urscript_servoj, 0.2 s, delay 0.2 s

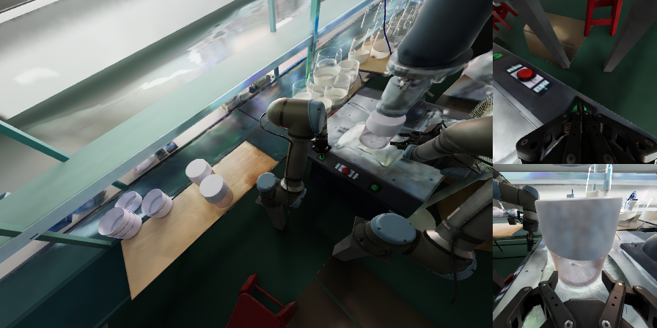R joints -100 -123 -116 -6 150 -62, 592 -282 108, 38 82 -43, 91 -42 0, 88. L joints -91 -114 -114 -62 76 173, 436 69 -17, -36 -22 -91, -16 97 -18, 0. Camera -327 -4 966, 41 47 -79, 48 -84 -25
servoj([-1.7480, -2.1455, -2.0194, -0.1108, 2.6217, -1.0738]) # right
rq_move(0) # right
servoj([-1.5863, -1.9848, -1.9869, -1.0828, 1.3268, 3.0244]) # left
rq_move(255) # left

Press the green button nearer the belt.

servoj([-1.5868, -1.9914, -1.9841, -1.0813, 1.3264, 3.0233]) # left
rq_move(254) # left
